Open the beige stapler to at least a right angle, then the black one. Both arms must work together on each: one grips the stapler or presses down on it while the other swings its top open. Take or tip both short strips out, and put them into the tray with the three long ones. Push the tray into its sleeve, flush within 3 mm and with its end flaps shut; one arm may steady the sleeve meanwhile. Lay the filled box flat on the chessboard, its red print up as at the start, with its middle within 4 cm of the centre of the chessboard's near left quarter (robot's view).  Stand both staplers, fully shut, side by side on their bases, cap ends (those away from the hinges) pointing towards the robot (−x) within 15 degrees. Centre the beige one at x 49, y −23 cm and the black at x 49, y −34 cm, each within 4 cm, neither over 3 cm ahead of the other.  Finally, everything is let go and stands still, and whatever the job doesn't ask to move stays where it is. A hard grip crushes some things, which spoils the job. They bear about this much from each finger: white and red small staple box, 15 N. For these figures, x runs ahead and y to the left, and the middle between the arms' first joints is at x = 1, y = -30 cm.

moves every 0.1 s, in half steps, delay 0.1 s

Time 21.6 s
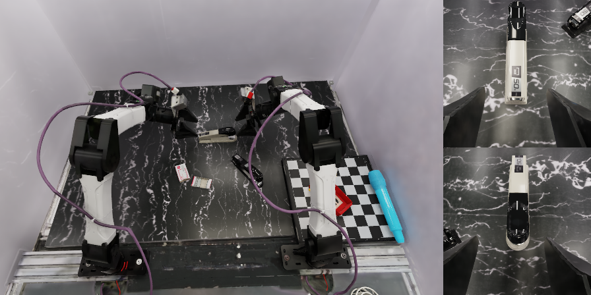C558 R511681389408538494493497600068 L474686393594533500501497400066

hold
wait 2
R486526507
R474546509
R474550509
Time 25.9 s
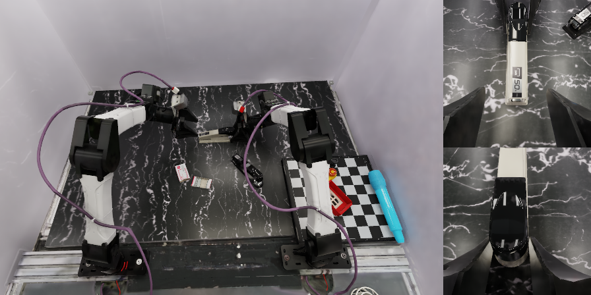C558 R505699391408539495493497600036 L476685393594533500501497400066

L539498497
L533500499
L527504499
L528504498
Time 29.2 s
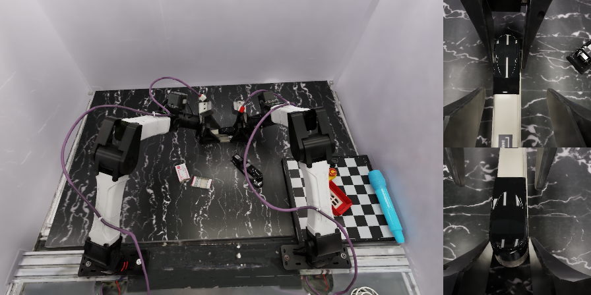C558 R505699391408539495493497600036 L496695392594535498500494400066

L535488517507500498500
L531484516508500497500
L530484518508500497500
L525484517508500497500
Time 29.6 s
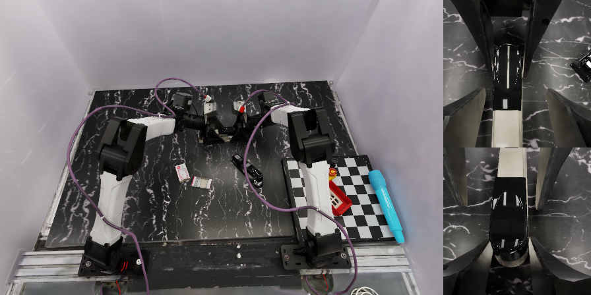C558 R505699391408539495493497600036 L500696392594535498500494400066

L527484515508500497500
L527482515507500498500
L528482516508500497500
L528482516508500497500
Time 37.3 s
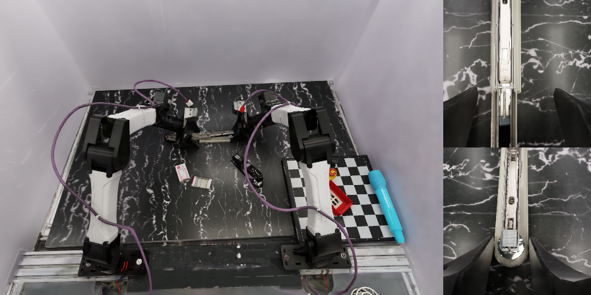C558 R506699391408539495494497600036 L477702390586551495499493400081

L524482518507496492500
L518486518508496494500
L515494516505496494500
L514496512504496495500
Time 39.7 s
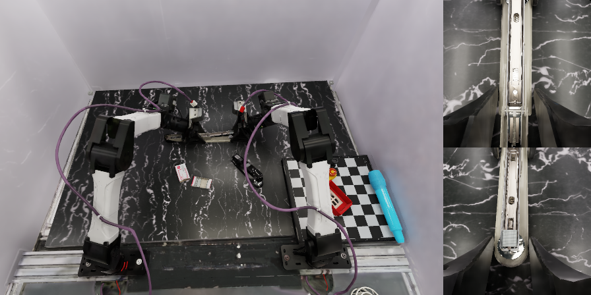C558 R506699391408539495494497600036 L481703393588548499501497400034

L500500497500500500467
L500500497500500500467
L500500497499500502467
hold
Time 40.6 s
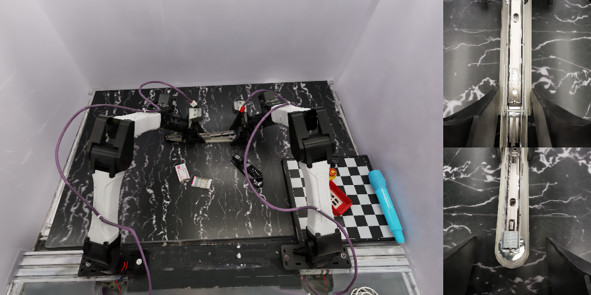C558 R506698390408538495493497600075 L481703393588548499501497400034

R502504501
R503504503
R503504503
R503504503
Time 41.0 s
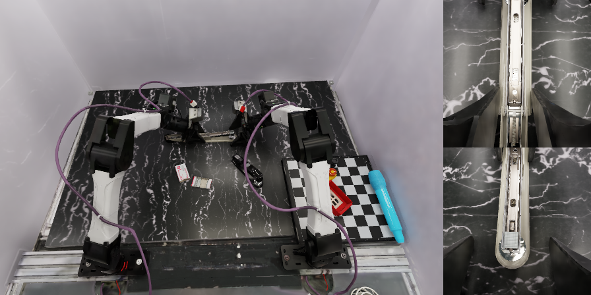C558 R506699390408538495493497600078 L481703393588548499501497400034

R502504501
R502502501
R502502501
R516496503
R531490503
R550484503
R562478501
R577474500
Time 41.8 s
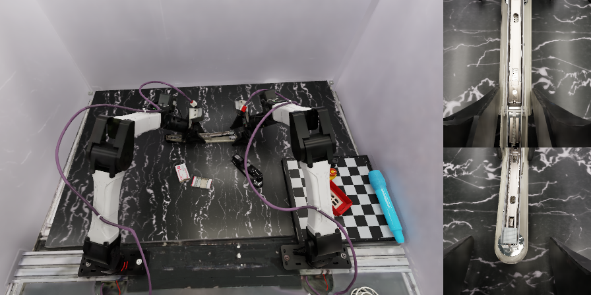C558 R509697391408539495492495600078 L481703393588548499500497400034

R580472495
R554478489 L497482503
R528488482493498502500 L497464503
R505498478492496503500 L498442509
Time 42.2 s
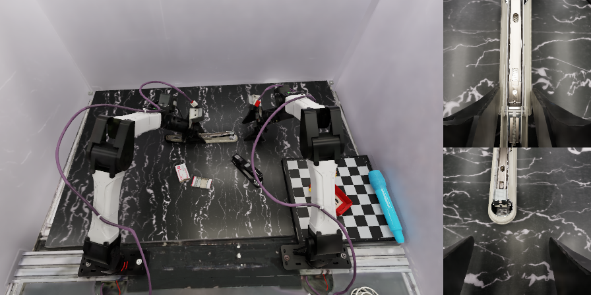C558 R520694394408540498495493600078 L481703392588548498500496400034

R497500482492498503500 L498420517
R496500486493498505500 L499396531508500497490
R495498490495498503500 L501374545514500493490
R495496490496498505500 L504356554518502489490
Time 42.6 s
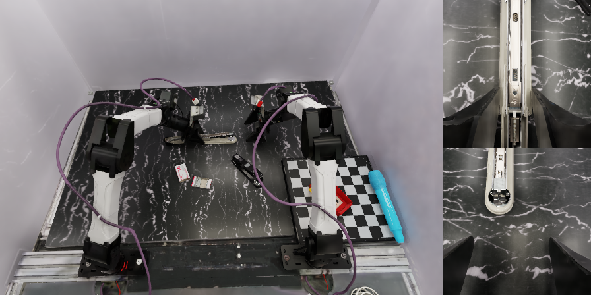C558 R521694392408540496494495600078 L480698391585553495502488401034

R495496493 L506356555520502486490
R495496496 L505384544519502487490
R497496497 L499422531481482486490
L497452521444464486490
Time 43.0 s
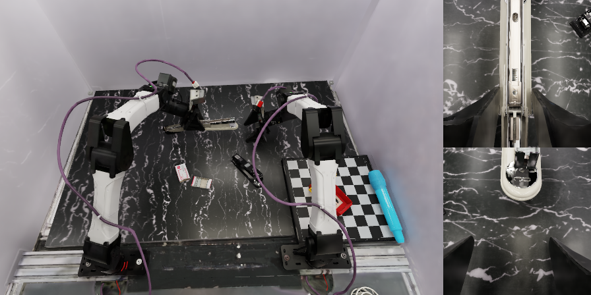C558 R520693392408539495493496600078 L481684395585553496502489401034

L498462524407444486490
L498470527384430485490
L498474524368422484490
L494472519361418483490
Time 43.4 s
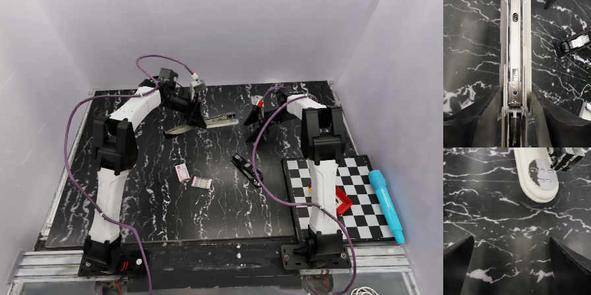C558 R520693392408538495493496600078 L483684395586551495529444422034

L495464522358414484490
L496458523360414482490
L499454526360414482490
L499454528361414481490
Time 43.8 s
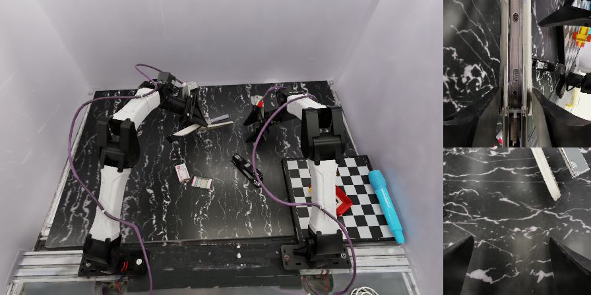C558 R520693392408538495493496600078 L482683395587550497549413493034

L499460528364418480490
L499468526369420480490
L498458530388428480490
L495464527398436486490
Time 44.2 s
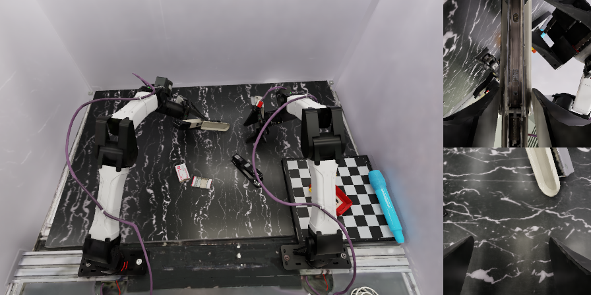C558 R520694391408538495493497600078 L483682397589545500535430563034

L491470526413444491490
L489478525423450494490
L486486519433458495490
L486490519442462497490
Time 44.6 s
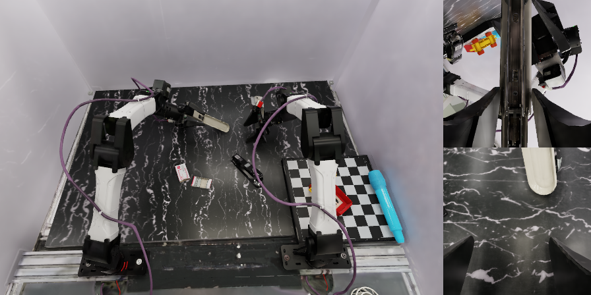C558 R520694391408538495493497600078 L484679398590543503517460590034

L484496518459472499490
L484498515474480499490
L484500515486486501490
L484502513494490500490
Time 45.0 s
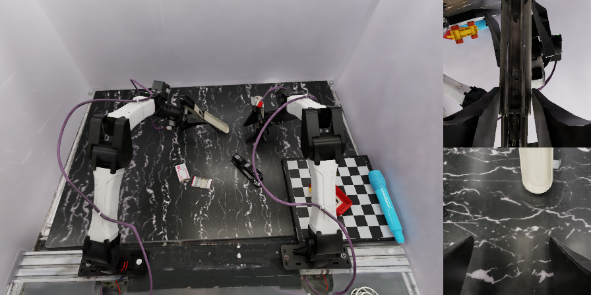C558 R520694391408538495493497600078 L484678399590542504508475596034

L482502511538514501490
L484502510582536502490
L485502511622556505490
L486502517648568500490
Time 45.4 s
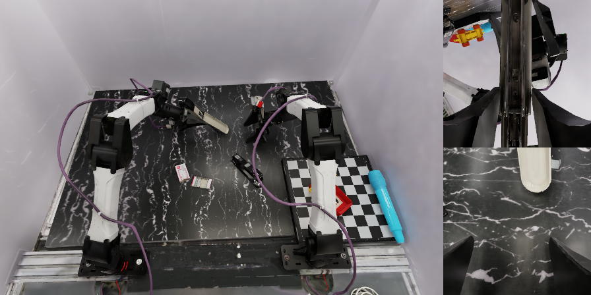C558 R520694391408538495493497600078 L483679398589545502519458589034

L487496515660578498490
L490488512666584495490
L494478513670588493490
L500476513671590492490
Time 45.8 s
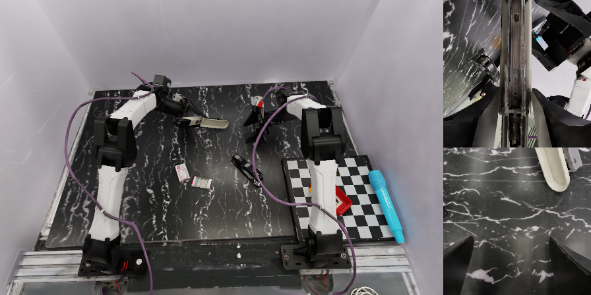C558 R520694391408538495493497600078 L481681398588548501545417534034

L502478513671592492490
L507480514672592493490
L506472518674592491490
L505460522678592490490
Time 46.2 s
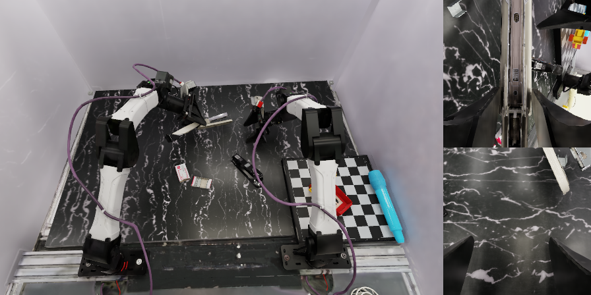C558 R520694391408538495493497600078 L481686395587550495544420458034

L505442528682592488490
L508424536687592485490
L513414546652570483490
L516416548613548482490
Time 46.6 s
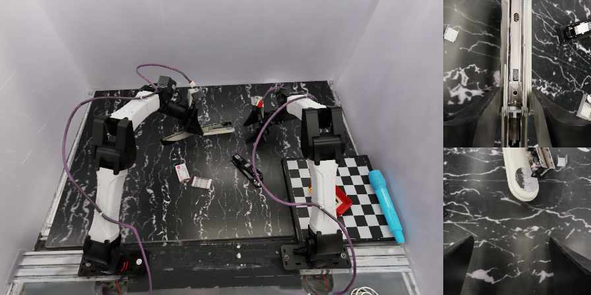C558 R520694391408538495493496600078 L479689392584554493514465408034

L517438541577528482490
L513460525553518482490
L512470513540512484490
L516454522536510483490
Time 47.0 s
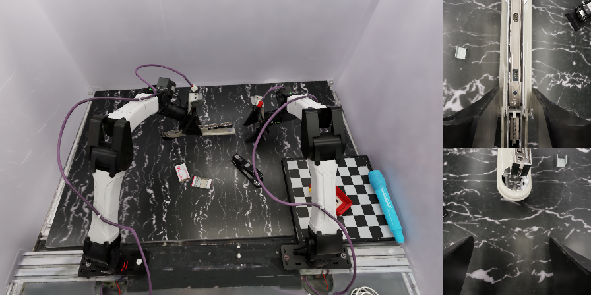C558 R520693391408538495493496600078 L478693392584554493505480402034

L519442527538508483490
L521432531540508481490
L519436527537508482490
L518440526535508480490
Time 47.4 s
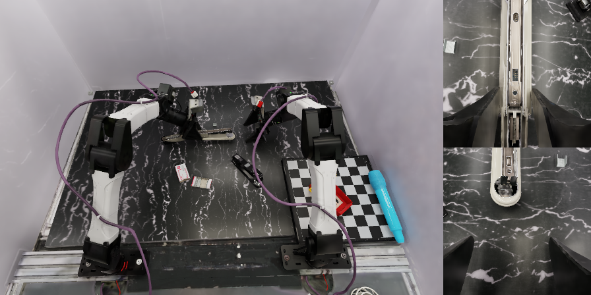C558 R520693391408538495493496600078 L478695390584555493504482402034

L519442527534508482490
L518442526534506482490
L519438527534506482490
L519432530534506482490
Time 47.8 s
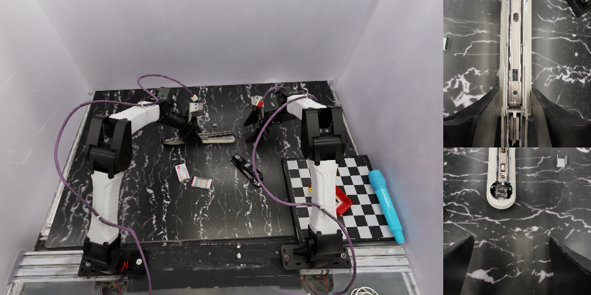C558 R520693391408538495493496600078 L478698388584555494504482402034

L520426535533506481490
L520426535533506481490
L518428534531506482490
L518428531528506482490
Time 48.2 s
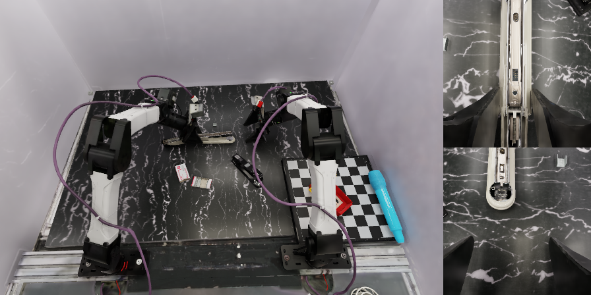C558 R520693391408538495493496600078 L478698389584554495504484401034

L518428531528506482490
L516432530527506484490
L516442524523506483490
L514462517516506487490
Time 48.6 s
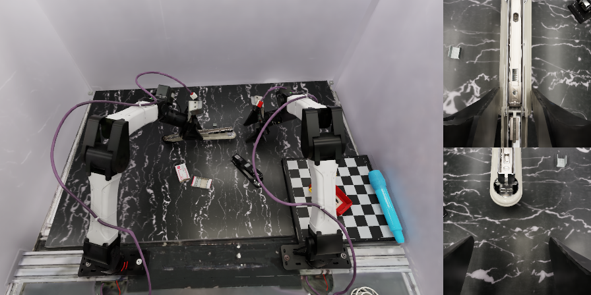C558 R520693391408538495493496600078 L480692391586552499503493400034

L509484511508506491490
L503500505
L499504504
L498506506
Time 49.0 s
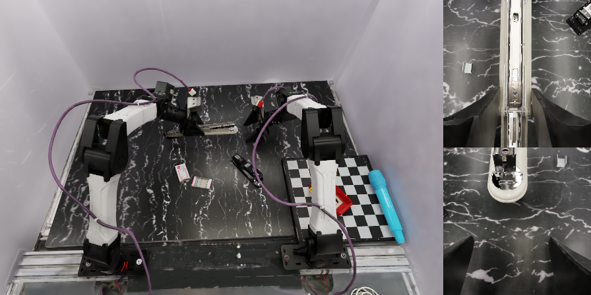C558 R520693391408538495493496600078 L481688392588548499500498400034

L497510503
L494516500
L494520498493498502490
L494522495493498502490
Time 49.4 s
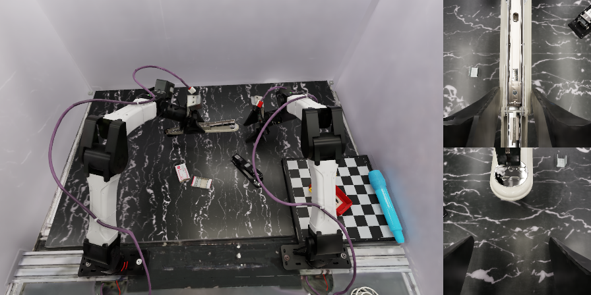C558 R520693391408538495493496600078 L481687393588547499499499400034

L495522496493498502490
L497520495495498503490
L498516496495498503490
L498510496
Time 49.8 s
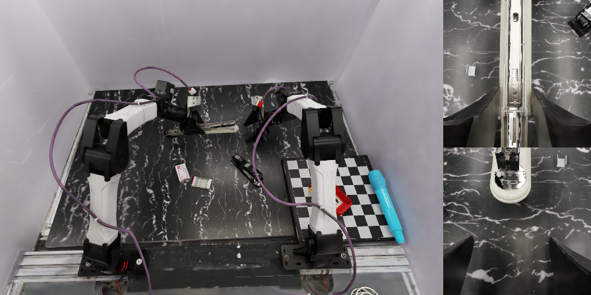C558 R520693391408538495493496600078 L481688393588548499499498400034

L497508497
L497506497
L497506497
L497528497
L497550497
L498568499
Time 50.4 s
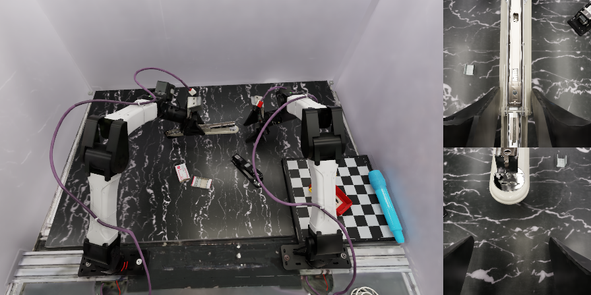C558 R520693391408538495493496600078 L481690392588548498500496400034

L499574504
L501558508
L500536513506498500490
R476506500 L500524513508498499490
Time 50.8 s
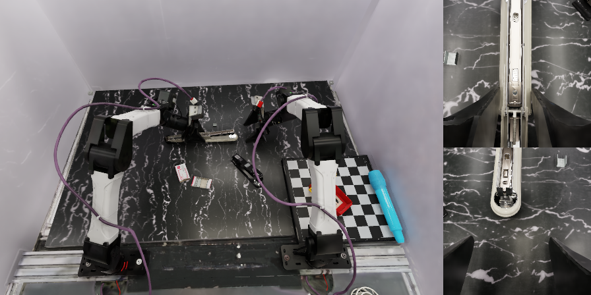C558 R520693391408538495493496600078 L481700391588548497500494400034

R453510499 L501520511508498499490
R432514499 L501518508
R422512504 L500514506
R436510513 L499510507
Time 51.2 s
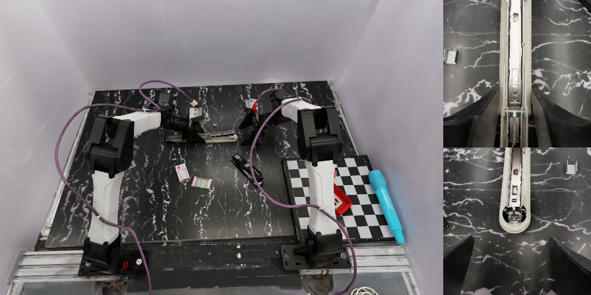C558 R512696388408539492491499600078 L481702392588548498500496400034

R456508520504506501500 L499508504
R478510523504506501500 L499508504
R487512521504506501500 L499508504
R496510517504504501500 L499508504502500501540
